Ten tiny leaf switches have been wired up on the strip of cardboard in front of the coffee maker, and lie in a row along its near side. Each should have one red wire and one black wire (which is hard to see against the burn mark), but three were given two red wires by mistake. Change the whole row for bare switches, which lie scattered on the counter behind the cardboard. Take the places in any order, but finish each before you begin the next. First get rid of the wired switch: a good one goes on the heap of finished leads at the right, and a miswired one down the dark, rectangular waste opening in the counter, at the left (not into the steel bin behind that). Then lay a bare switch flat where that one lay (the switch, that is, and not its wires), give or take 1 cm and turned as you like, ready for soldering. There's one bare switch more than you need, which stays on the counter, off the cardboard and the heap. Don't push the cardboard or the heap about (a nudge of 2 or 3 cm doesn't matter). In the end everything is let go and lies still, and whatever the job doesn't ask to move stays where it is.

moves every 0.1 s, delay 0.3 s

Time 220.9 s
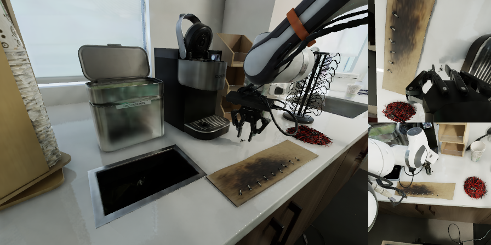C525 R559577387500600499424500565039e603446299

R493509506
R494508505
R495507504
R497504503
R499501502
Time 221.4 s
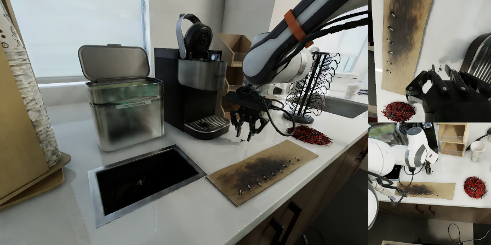C525 R558578388500600500425500566039e602447299

hold
R501498500
R501498499
R501498498
R500498497
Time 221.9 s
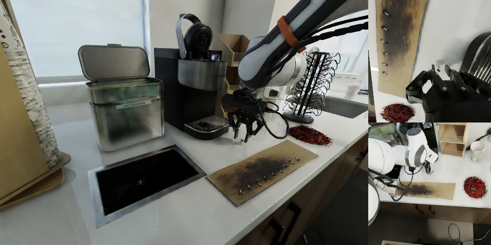C525 R557580390501600500426500567039e600448301

R500498497
R500498497
R501498497
R501498498
R501498498
R501498498
R501499498
R501499497
R502500497
R502500497
R501500498
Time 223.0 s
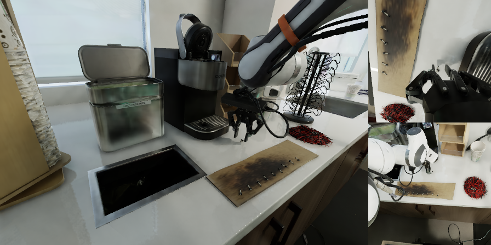C525 R557579390500600500426500567039e600448300

hold
hold
hold
R500502500500502500491
R500503499500505500491
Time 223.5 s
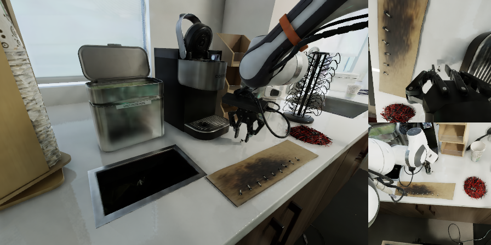C525 R557579389500600500426500567039e601448300

R500506499500505500493
R500509500500505500500
R499509501500504500500
R499509503501503500500
R498509504501503500500
R498509505501503500500
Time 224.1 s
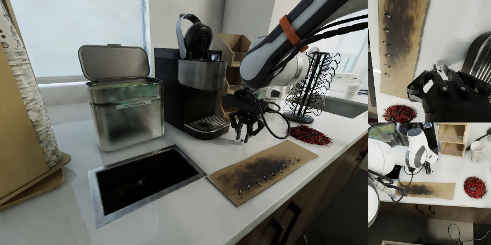C525 R558580388500600499427501569029e601448300

R498508505501503500500
R498508506
R498507507
R498507507
R498507507
